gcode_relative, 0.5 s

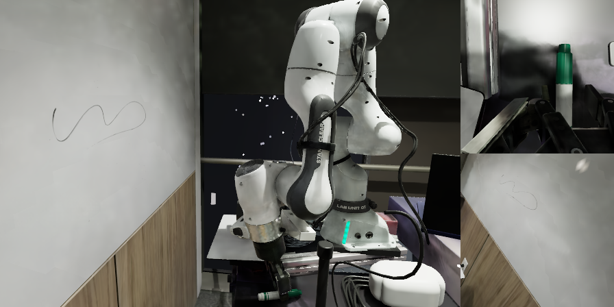R 211 245 26, -25 -8 -96, -29 96 0, 42. Camera 261 904 526, 12 -97 -21, -99 -12 0

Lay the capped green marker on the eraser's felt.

G91 G1 X-1.4 Y0.1 Z-3.8 A0.0 B0.0 C0.0 S42.2
